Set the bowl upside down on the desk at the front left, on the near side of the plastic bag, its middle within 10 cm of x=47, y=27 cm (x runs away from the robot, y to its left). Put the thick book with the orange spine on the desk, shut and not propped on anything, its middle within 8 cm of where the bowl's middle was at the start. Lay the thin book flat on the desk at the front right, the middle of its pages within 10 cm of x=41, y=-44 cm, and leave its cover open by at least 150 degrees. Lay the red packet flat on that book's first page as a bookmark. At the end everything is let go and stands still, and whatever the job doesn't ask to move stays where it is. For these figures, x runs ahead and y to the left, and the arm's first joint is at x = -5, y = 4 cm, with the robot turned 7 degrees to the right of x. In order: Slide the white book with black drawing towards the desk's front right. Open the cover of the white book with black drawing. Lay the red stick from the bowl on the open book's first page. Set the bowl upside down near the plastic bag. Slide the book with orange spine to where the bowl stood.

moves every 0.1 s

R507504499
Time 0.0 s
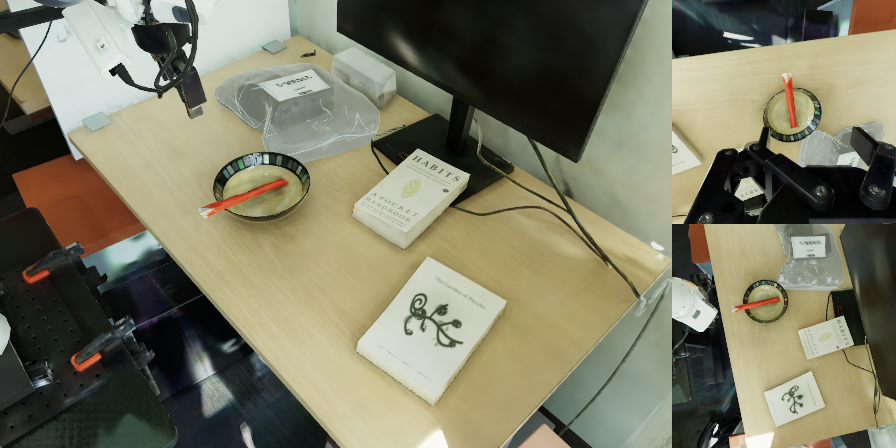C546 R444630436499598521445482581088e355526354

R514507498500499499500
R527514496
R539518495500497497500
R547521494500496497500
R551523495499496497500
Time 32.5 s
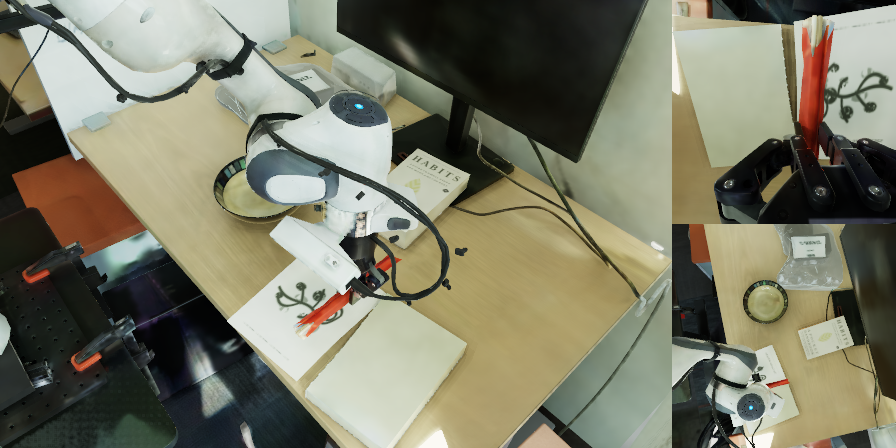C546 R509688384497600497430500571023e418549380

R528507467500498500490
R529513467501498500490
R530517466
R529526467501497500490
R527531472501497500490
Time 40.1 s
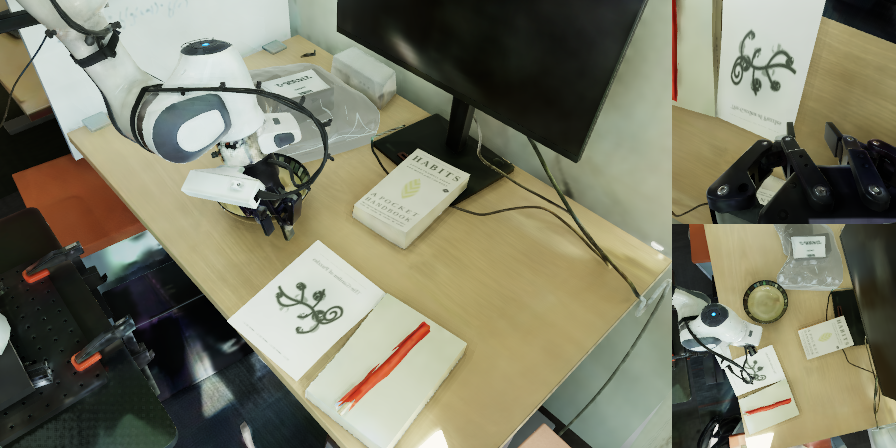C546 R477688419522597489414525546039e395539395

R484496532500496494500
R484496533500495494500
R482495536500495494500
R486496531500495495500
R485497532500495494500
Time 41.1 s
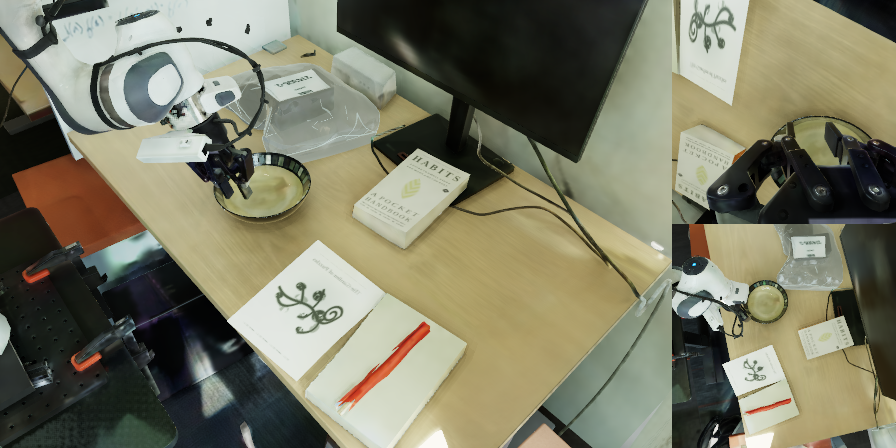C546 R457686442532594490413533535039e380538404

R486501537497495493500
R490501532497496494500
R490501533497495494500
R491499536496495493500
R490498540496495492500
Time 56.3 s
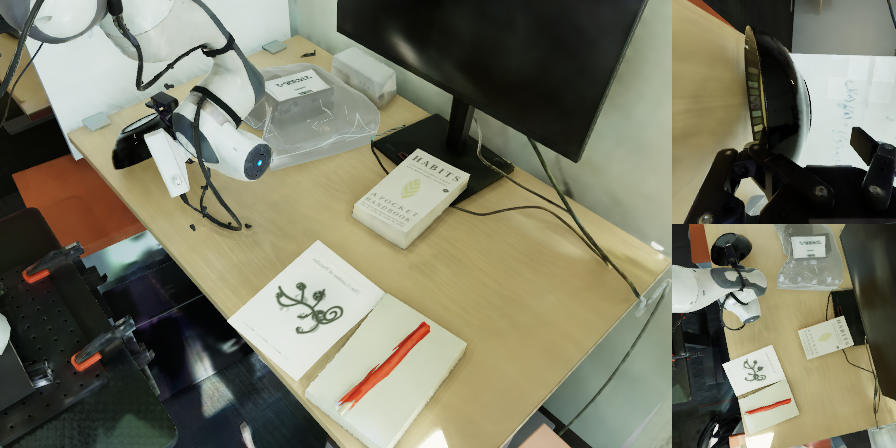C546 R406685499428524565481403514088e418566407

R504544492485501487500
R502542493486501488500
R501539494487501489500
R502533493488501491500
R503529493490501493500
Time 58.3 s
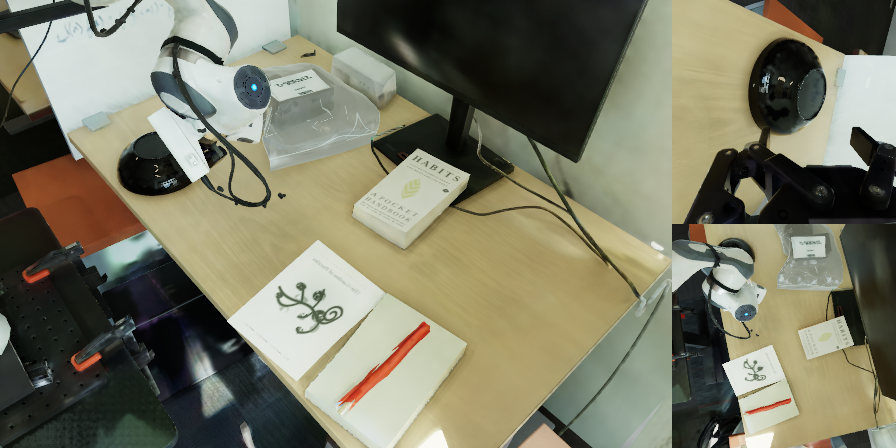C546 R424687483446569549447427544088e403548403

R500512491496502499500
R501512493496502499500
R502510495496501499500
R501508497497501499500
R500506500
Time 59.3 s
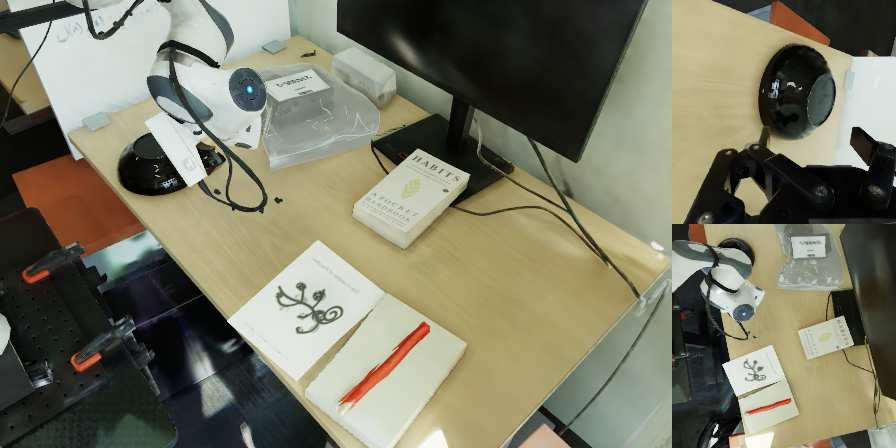C546 R424690481448571547447430548088e403548404

R501500502
R502500502
R502500502
R502500502
R502500501
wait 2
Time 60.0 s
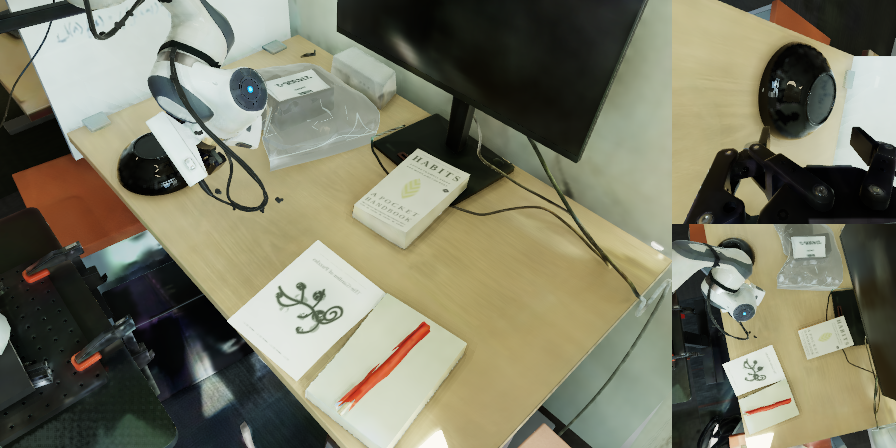C546 R424690481448571547447430547088e403549404

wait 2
R511495498500504499500
R522491496499508498500
R535489494498513497500
R543486492497516496500
R547484491497518495500
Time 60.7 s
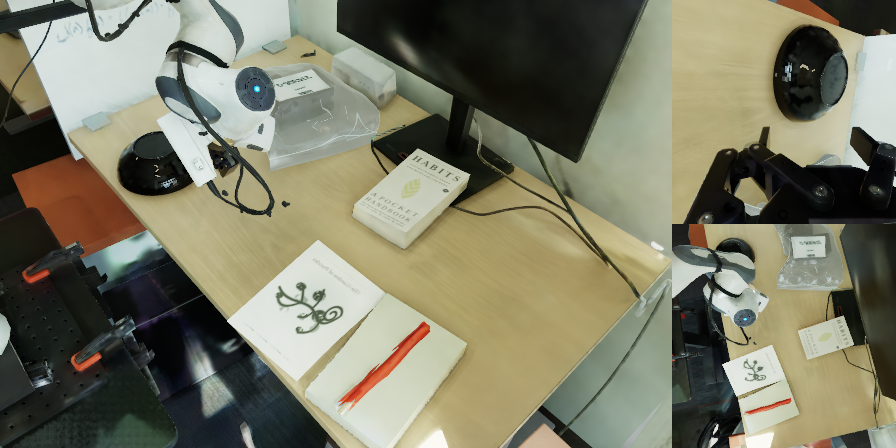C546 R435690480456574550450433556088e404548403

R547485491498519495488
R546487492498519495488
R546490491498519495490
R531492494499513496500
R532493494499513496493
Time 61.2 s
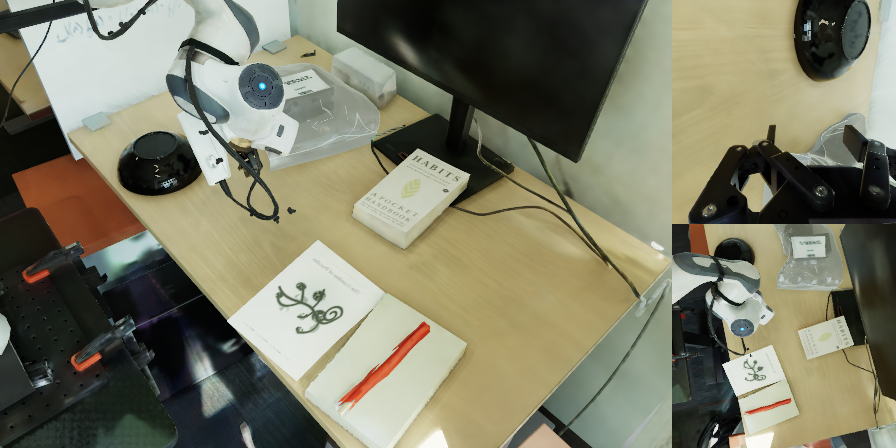C546 R452688476471579554458439567075e404547401

R536494494498515496493
R543494493498517496494
R532495495499513497500
R534497495499514497493
R538499494498515496493
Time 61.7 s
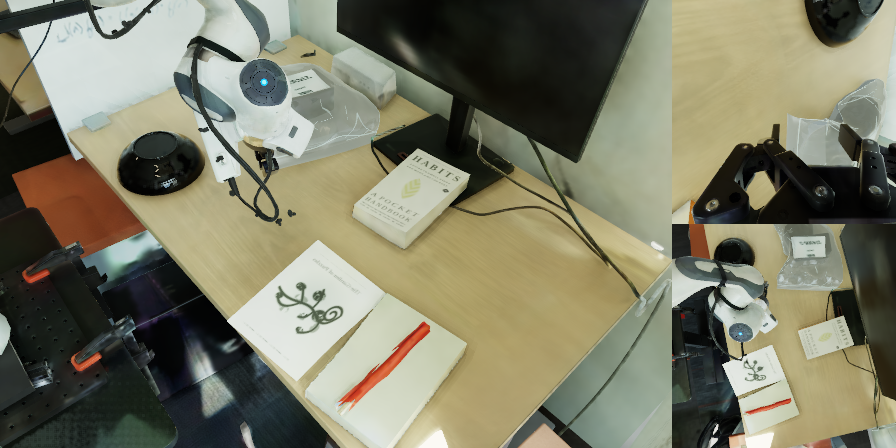C546 R465686474485582556468443575064e405548400

R545500493497517495494
R534501495498513497500
R536501495498513497493
R539502495498515496493
R546502493498517495494
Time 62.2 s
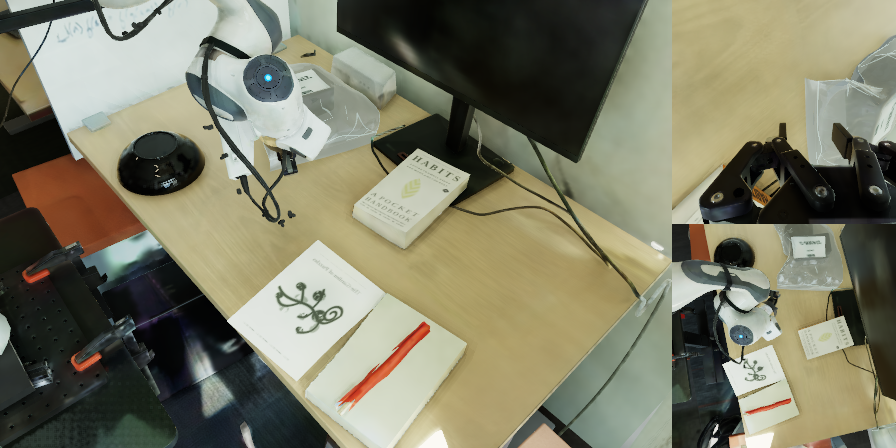C546 R480686471499584554479447582054e407550401

R534502496499513496500
R536502495498513496492
R540502495498514496492
R546501494497517495494
R535502496498513496500
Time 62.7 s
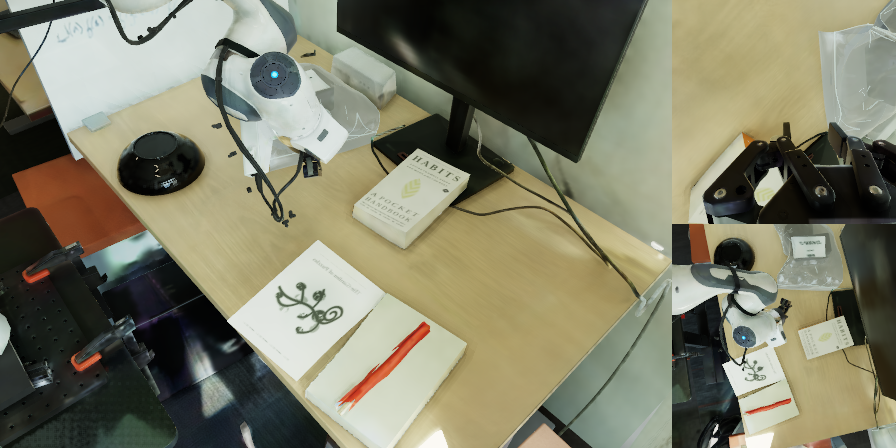C546 R494686468512585551490450586046e409553403

R536503496498513496493
R539503495497514496493
R546502494496517495493
R535502497497512496500
R536503497496512495493
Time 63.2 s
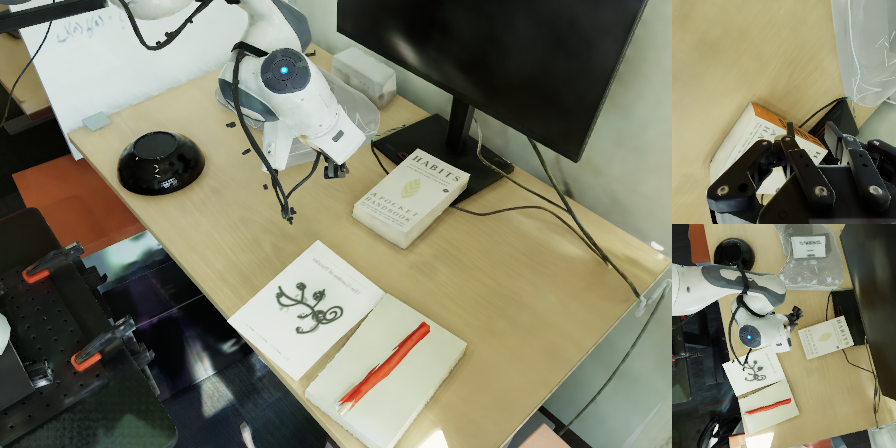C546 R508686466524586545504452588039e412558406

R540503495496513495493
R547502493495516494493
R536502495496512495500
R537502496496512495492
R540502495496513495492
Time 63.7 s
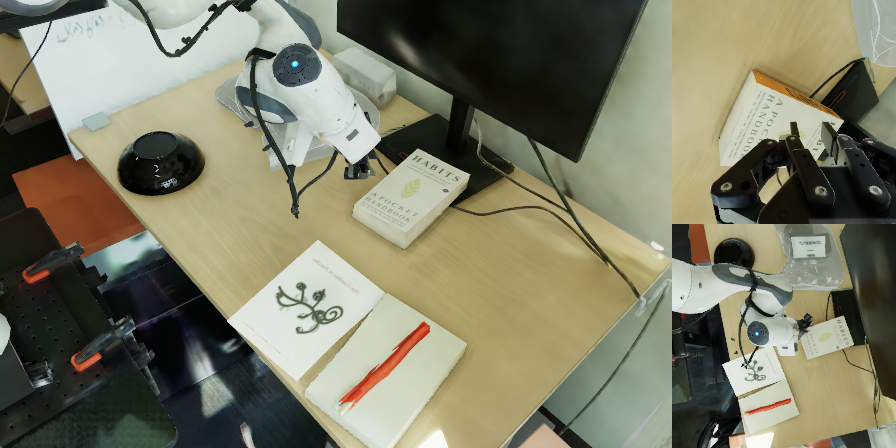C546 R522686463535586537516455588028e414565411

R547501493495515494494
R537501496496511495500
R538502496496512495493
R541502496496513494493
R548500494495515493493
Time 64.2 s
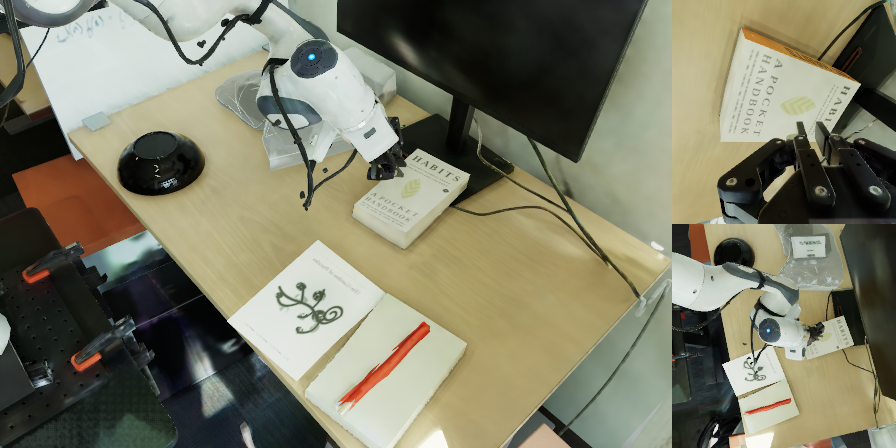C546 R536686459545585527530457585017e414574417

R538501497496511494500
R537504498496511495500
R535506499496511496500
R535506498496511496500
R532506500497509497500
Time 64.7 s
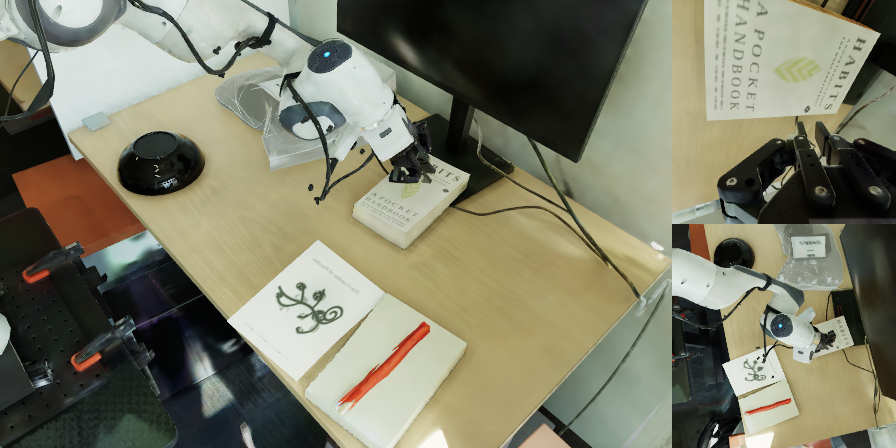C546 R549688456554583515541458581017e415586422

R526506502497507497500
R521505502497505498500
R517504503497504499500
R514503503498503500500
R512502503498503500500
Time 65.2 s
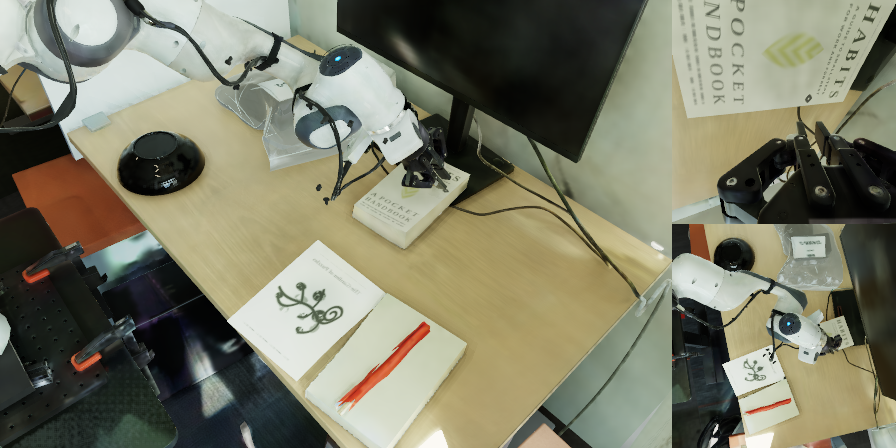C546 R556691455557581510546458578017e417596424

R511501503498503500500
R510501502498503500500
R510501502498502500500
R507500502
R504499503
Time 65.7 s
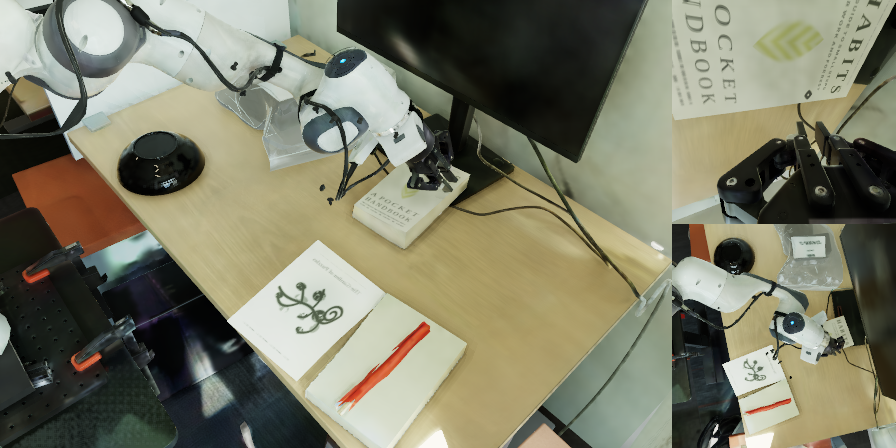C546 R559692455559580507548458577017e418601424

R502498503
R502496502
R501496502
R501496501
R501496501
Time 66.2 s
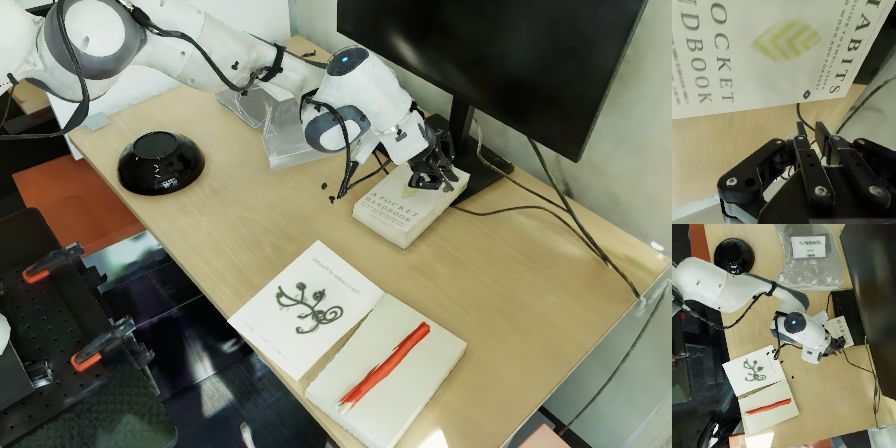C546 R560692456559581507548459577017e418602424

R500498501
hold
hold
hold
hold
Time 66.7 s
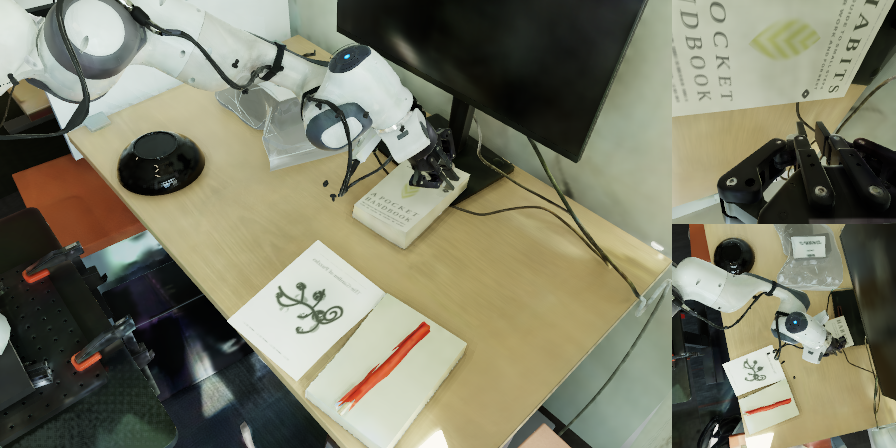C546 R560691456558581506548459578017e418603423

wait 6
R501502500
R503504500
R507511500
R511517501
R515522502
R518526502
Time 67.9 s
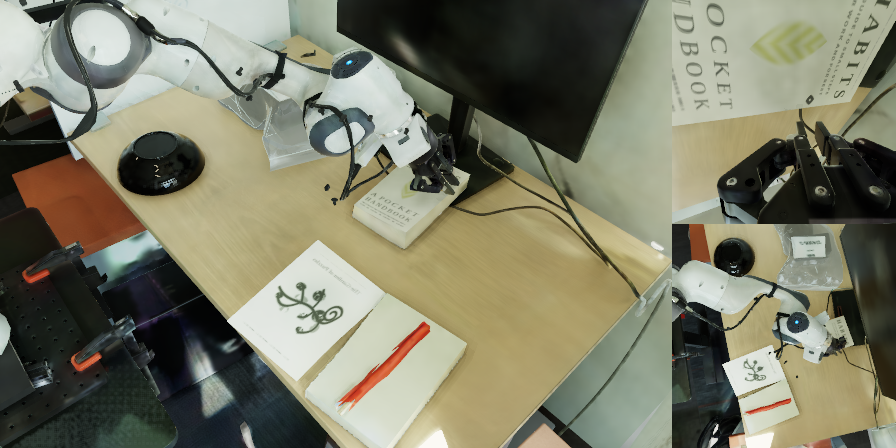C546 R561696456558581505549460578017e419607422

R520527503
R521527504
R518524506
R515521508
R508515512
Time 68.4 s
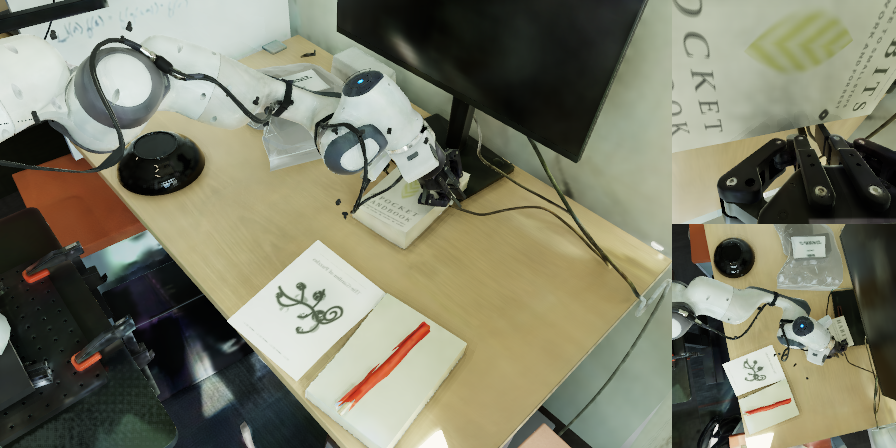C546 R566705456558581505549461578017e424618416

R503509516500497499500
R499503520498495498500
R495501525497493499500
R492501529497492499500e501503498
R490502531496491499500e501502498
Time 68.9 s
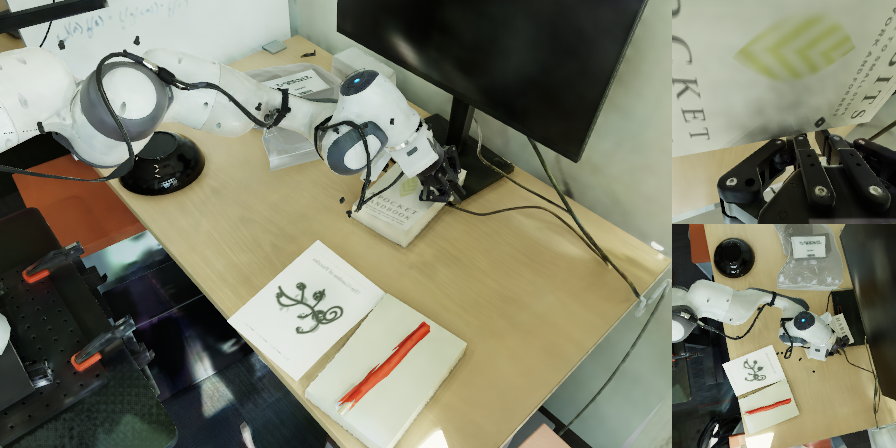C546 R566705461560580503543465583017e425623414

R488503531496491500500
R487502531497491500500
R485502530497491501507
R483503529496490501507
R481504529494490502513
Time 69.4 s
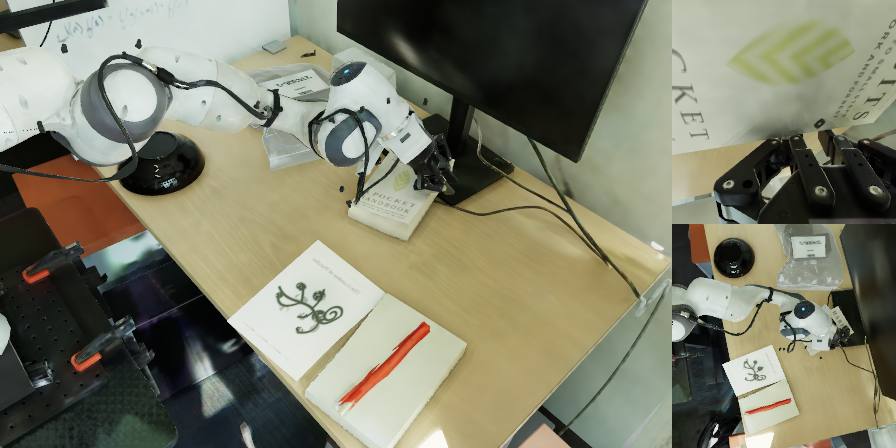C546 R563705468562578503534470589025e424623415

R480504528492489502507
R478505526491488502513
R478506524491488502507
R477507521492487503515
R475508518492487503512e491482514
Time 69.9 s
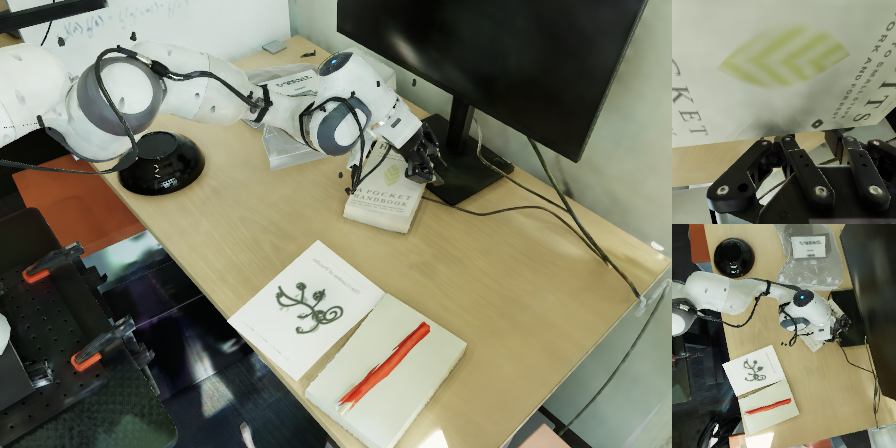C546 R559704476563578503524477594039e422623418

R473509516493486504516e490477515
R470511517494485505510
R467512517495484506516
R464513518495483506509
R461516516494481507517
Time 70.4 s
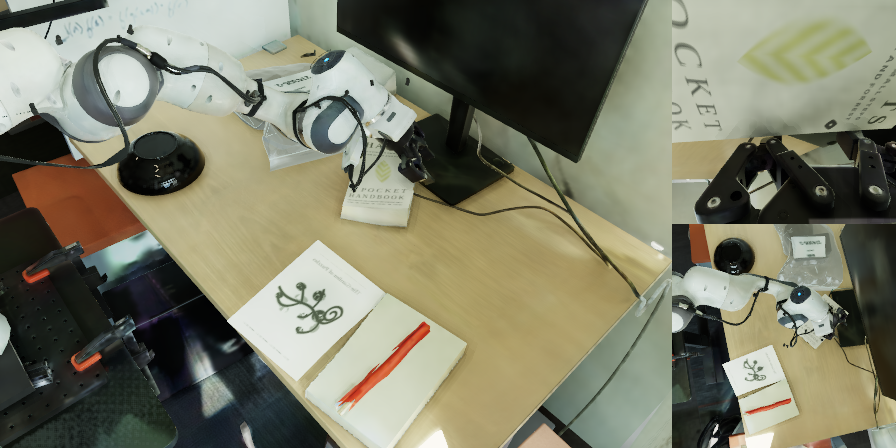C546 R554705481561579507508485599064e420617421

R458517515494480508509
R454519512492479511517
R452519511492478512508
R451518508490478514513
R452516505490480514505
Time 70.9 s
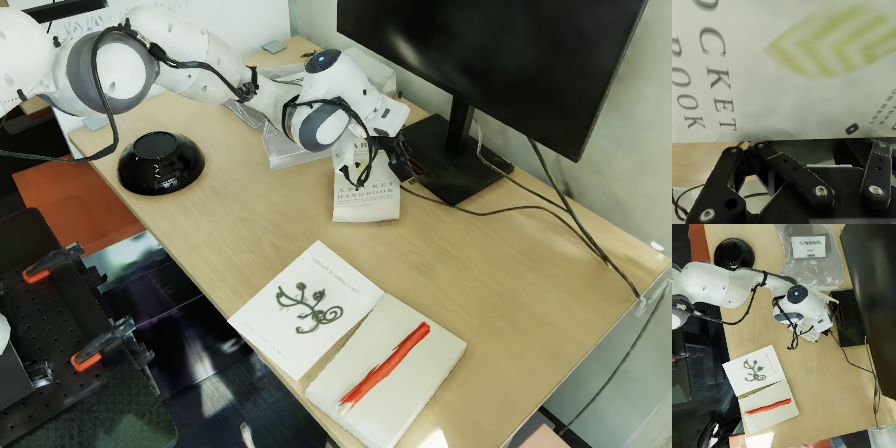C546 R544708485552584512488493599084e419610423

R455514502490483513505
R458511501491485513500
R463508500492487512500
R466506498493489511500
R468506498494490510500
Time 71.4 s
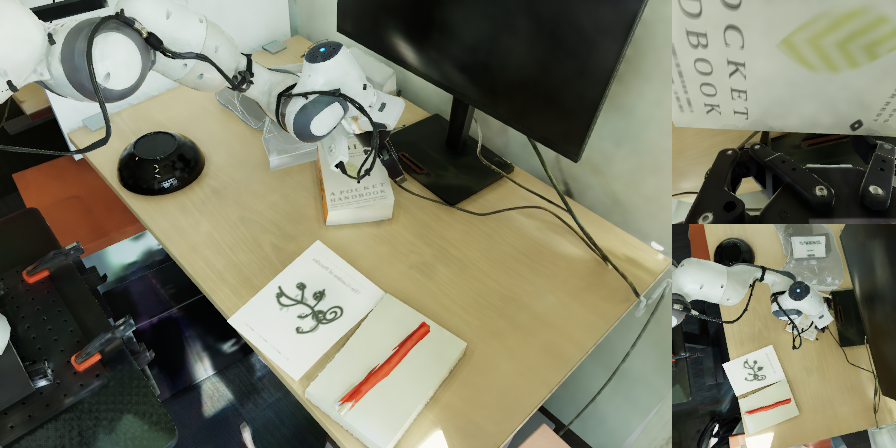C546 R537710486543590511476500597086e418605423

R469507498494490510500
R473507497495492509500
R473507498495492509500
R473507498495492509500
R475507498496492508500
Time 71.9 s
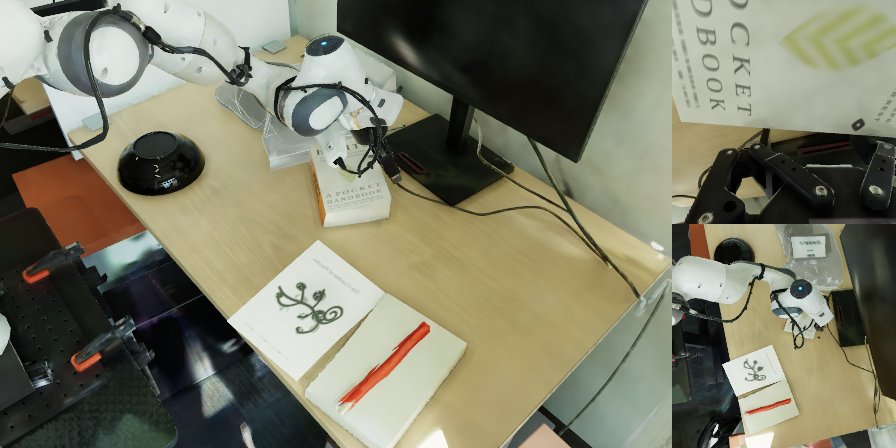C546 R534710486539592509472503596086e418603423

R477507498497493507500
R479506498498494506500
R480506498498495506500
R480506498499495506500
R481506498499495506500
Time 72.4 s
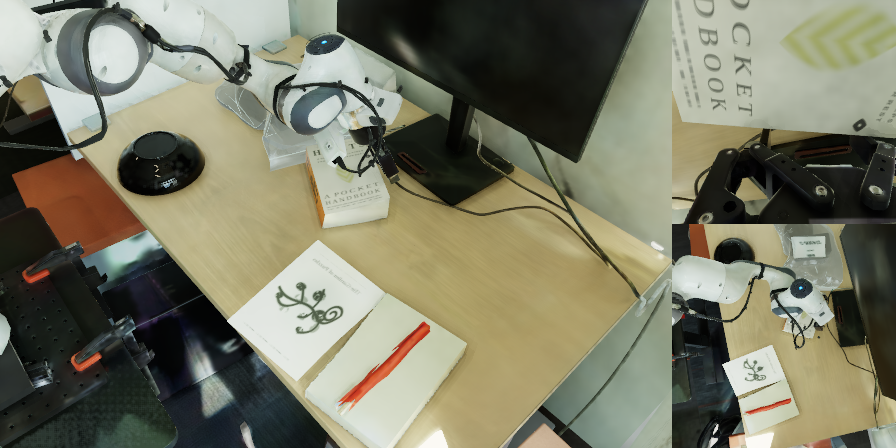C546 R532710486537592509469504595086e418602423

R483505497499496505500
R486504497499497504500
R488504497499497503500
R490504497499498503500
R493503498499498502500
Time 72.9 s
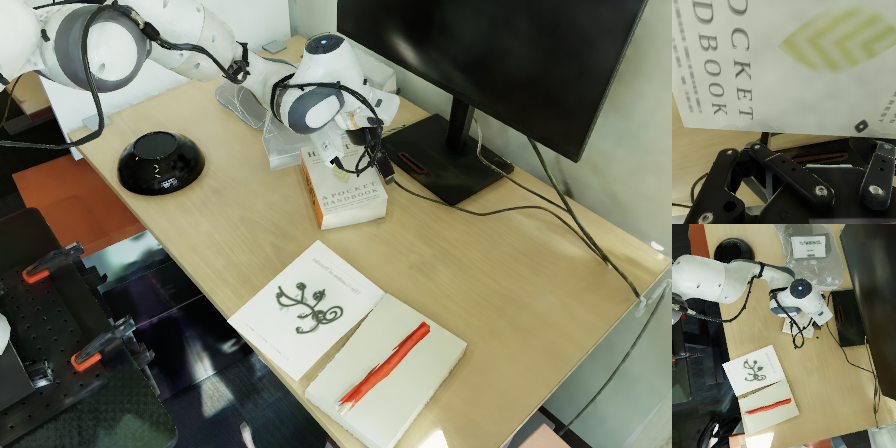C546 R529711486534594509468503595086e418600423

R494503498
R495502498
R497501498
R499501498
R500500499
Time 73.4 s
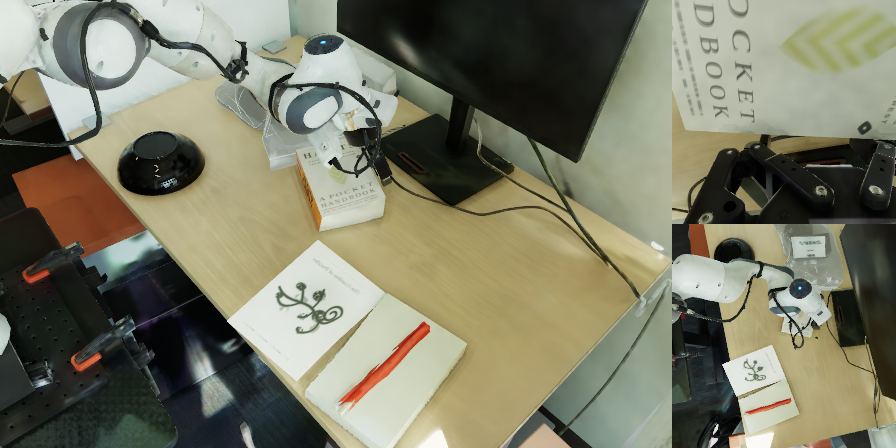C546 R527712485532594508466503594086e418599423

hold
R502499500
R503499500
R503499500
R503499500
R503499500
R503499500
R503499501
R502498501
R502498502
R502498502
R499498501
R495498499500500501500
R486498496499501503500
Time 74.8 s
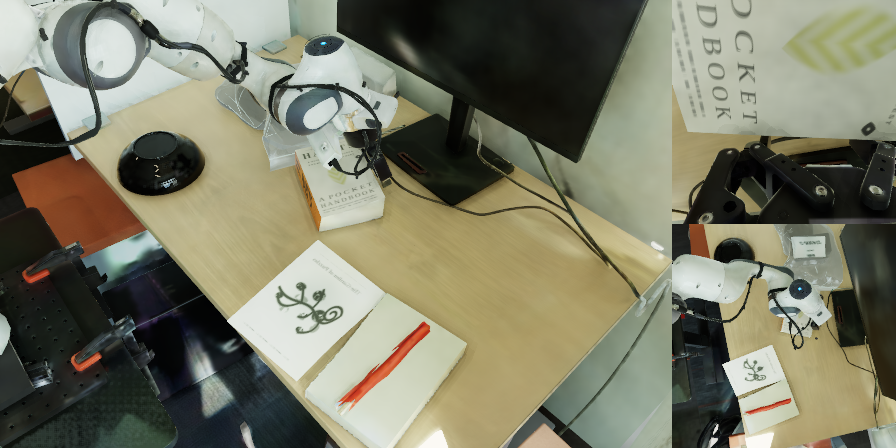C546 R527712485532594508466503594086e418598423

R477498493498501506500
R466498490497500509500
R457499488495498512500
R449500486494496513500
R444500485494494513500
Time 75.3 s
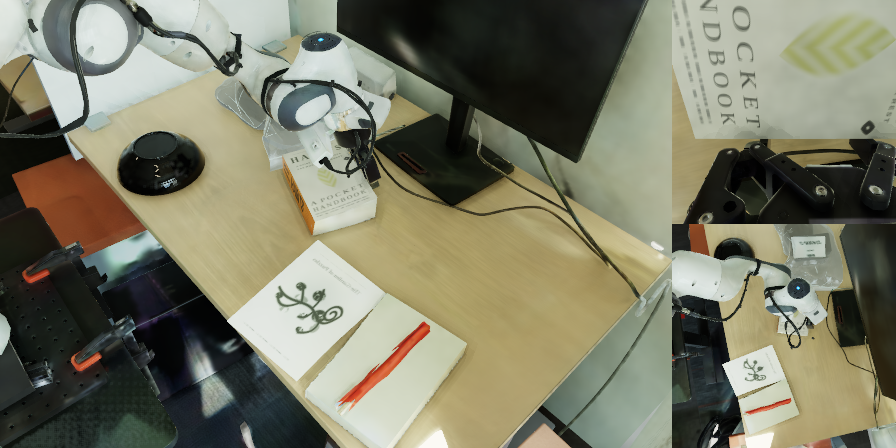C546 R519712482524597506464503593086e416592423

R442499484495493510500
R441499483496492507500
R442497481498492504500
R445496479499493502500
R447496476499495502500
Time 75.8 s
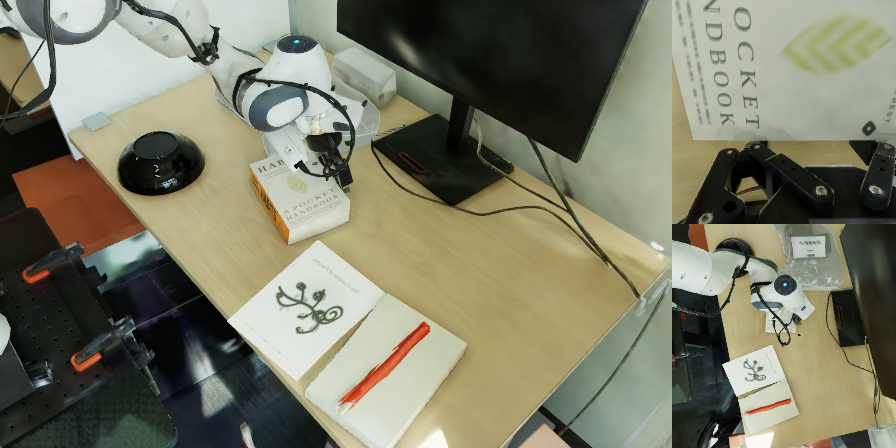C546 R501713479518598506454503589086e412580423

R449495474499497501500
R451495473
R453494473499499501500
R456494474500499501500
R460493475
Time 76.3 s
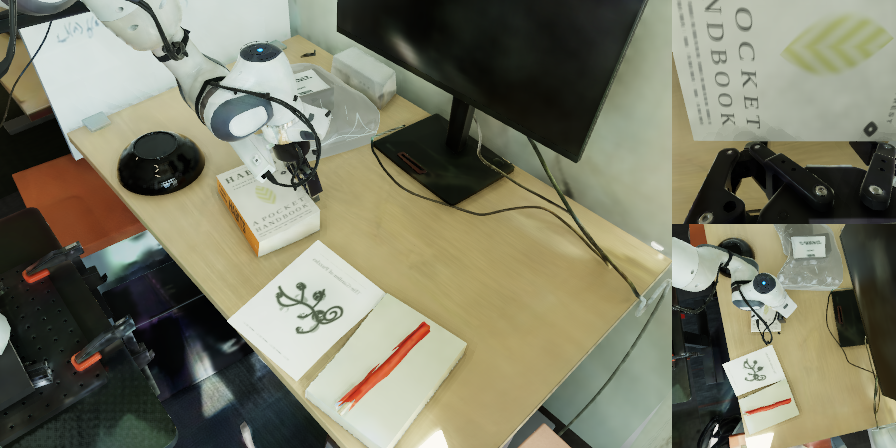C546 R486713472516598506450503586086e407570422

R470493479500500500500
R479494484
R495494492
R507494500
R512478502
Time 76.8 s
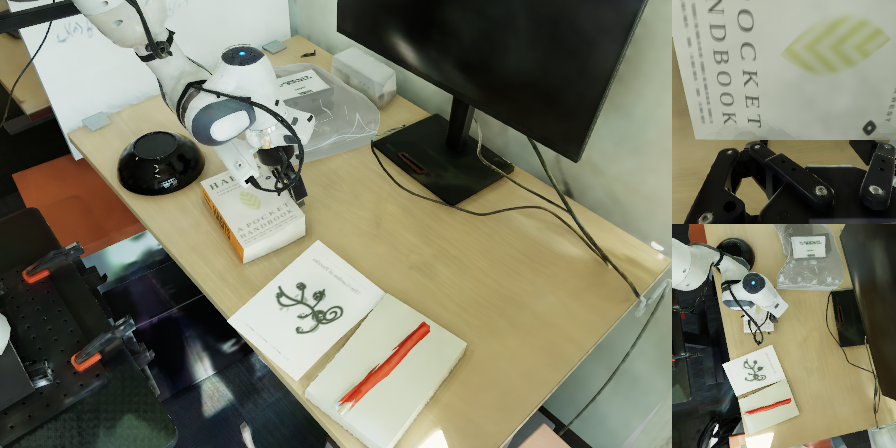C546 R479713468516599505449503586086e404565420

R513463503
R512441503
R509425501
R505419498
R501420496
